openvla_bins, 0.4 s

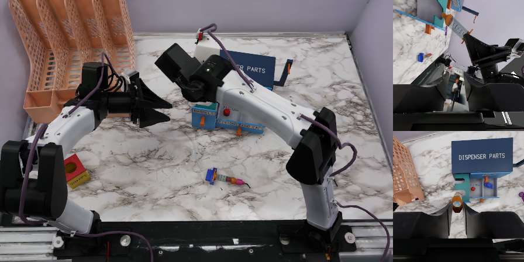R 12 -116 883, 11 -31 94, 98 18 -6, 28. L -84 -55 849, 95 -5 32, 18 -74 -65, 39. Camera 917, 1 -50 -87

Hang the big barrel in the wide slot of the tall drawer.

128 128 128 128 128 128 0 128 128 128 128 128 128 109
